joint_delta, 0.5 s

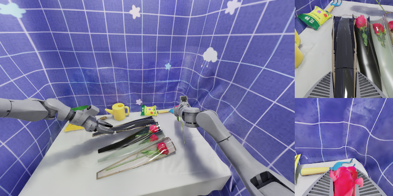R joints -32 -26 -21 -111 54 -51 -49, 715 -210 133, 87 -10 -49, -7 -99 8, 42. L joints -62 68 152 -85 -67 -9 -42, 552 262 81, 30 -63 -71, -91 -42 0, 47. Base. Camera 43 26 619, 86 0 -51, 0 -100 0

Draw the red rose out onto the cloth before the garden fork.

R489520491541430518547497 L526490495515496483504457 B500500500
